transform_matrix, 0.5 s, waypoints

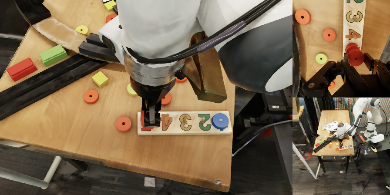R 512 180 82, 0 0 -100, -2 100 0, 35. Camera 519 388 544, 0 -46 -89, -100 -1 0
matrix: -1.000 -0.020 0.000 0.512 -0.020 1.000 0.005 0.180 0.000 0.005 -1.000 0.082; gripper: 0.035

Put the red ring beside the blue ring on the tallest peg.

matrix: -1.000 -0.019 -0.001 0.513 -0.019 1.000 0.004 0.181 0.001 0.004 -1.000 0.076; gripper: 0.020
